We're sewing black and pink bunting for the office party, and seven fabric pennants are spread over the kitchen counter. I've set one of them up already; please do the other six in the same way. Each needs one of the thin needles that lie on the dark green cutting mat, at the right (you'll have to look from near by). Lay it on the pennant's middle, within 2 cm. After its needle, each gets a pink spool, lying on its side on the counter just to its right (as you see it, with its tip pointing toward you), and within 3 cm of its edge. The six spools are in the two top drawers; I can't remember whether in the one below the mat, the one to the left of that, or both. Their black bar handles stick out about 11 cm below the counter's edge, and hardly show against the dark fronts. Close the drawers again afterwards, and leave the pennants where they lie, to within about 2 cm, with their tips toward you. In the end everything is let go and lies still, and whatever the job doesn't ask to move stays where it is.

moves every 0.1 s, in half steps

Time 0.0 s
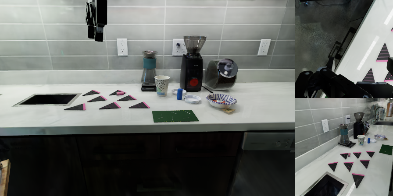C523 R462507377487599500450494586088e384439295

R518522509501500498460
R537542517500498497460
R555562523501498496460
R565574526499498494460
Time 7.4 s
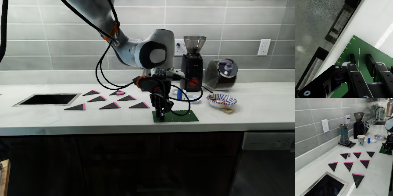C523 R518586401500600501444499583024e437465332

R498508499499500502476
R497510500499500502479
R492510504499500502488
R490510507
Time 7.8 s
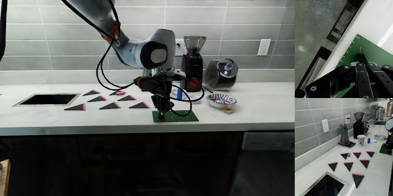C523 R519586400500600500445500583001e437465332

R490508507
R490508507
R490508507
R490508507
R490508507
R490508507
R490508507
R479468515
R471428523500498503499
R450422538500496503500
R431420546500496503500
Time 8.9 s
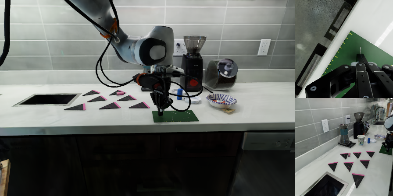C523 R517582404501600501443500582001e435464333

R413436550498496503500
R403454550498498503500
R401466546498498503500
R400472541
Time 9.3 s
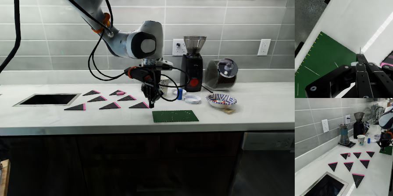C523 R507579415500600502439499579001e431463335

R403472538496500502500
R404470536
R405470537497500500500
R405470537
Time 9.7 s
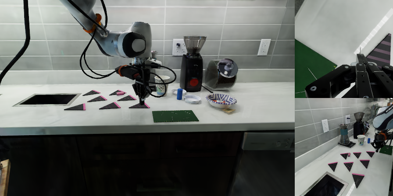C523 R496579423500600501437499578001e428462337

R405470537497500500500
R405470537
R407470536497500500500
R408470537
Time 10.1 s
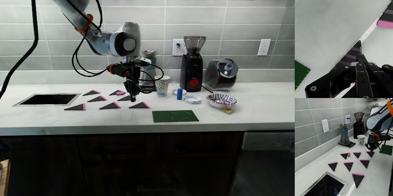C523 R484579432500600501435499576001e425462340

R409472535497500500500
R411472536
R411474539497500500500
R413474540497500500500
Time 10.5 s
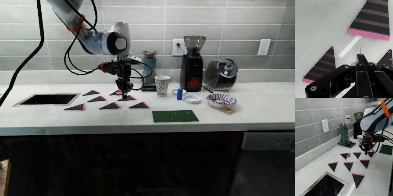C523 R472579440500600502433498574001e422462343

R415476541496500499500
R417476545496500499500
R417478548496500499500
R420478551496500502500
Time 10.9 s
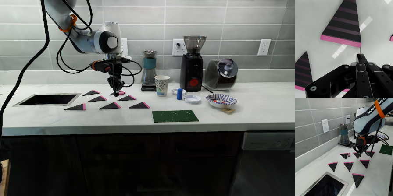C523 R461578448500600502430499572001e419463345

R422480552
R424480553496500502500
R424480553
R421480553496500499500
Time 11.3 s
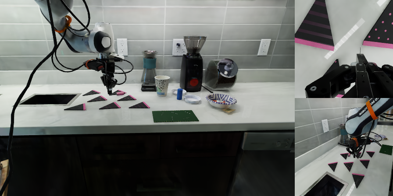C523 R451578455500600502429498570001e416465349

R421480553
R420480555496500499500
R421480556
R422480555494500501500
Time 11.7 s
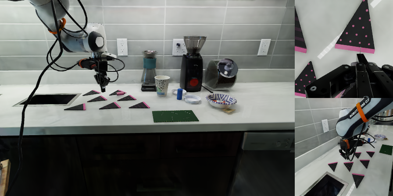C523 R438578465500600502427499568001e413468354

R424480556
R424480556496500502500
R423480557497500500500
R423480557
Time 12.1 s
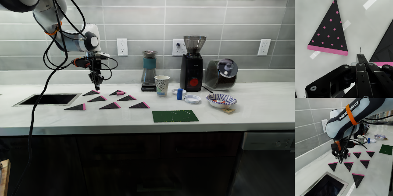C523 R427578473500600502425499566001e410473359

R445480541496502499500
R449486535
R456490532496502499500
R457492531
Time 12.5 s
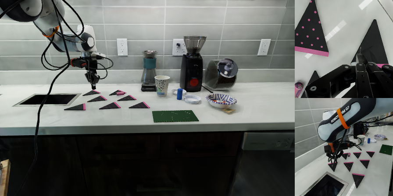C523 R421580479500600502423499564001e407478363

R463488523
R472494514
R482496507
R486498502
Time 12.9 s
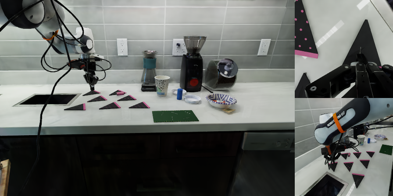C523 R418582481500600501423499564001e406481366

R487498500
R486496502
R485494504499504502500
R485494504
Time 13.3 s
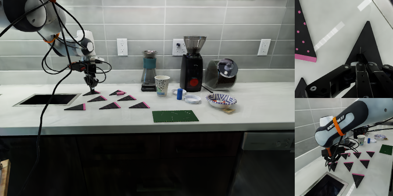C523 R417586481500600500423500564001e407483367

R485492507
R485486507
R485484507
R486484505
R485484504
R485484504
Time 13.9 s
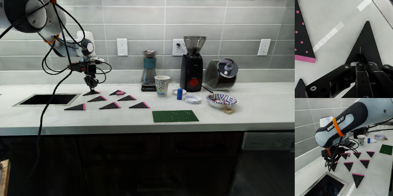C523 R417586481500600500423500564001e407483367

R486486505
R490486503
R497490500
R501494496
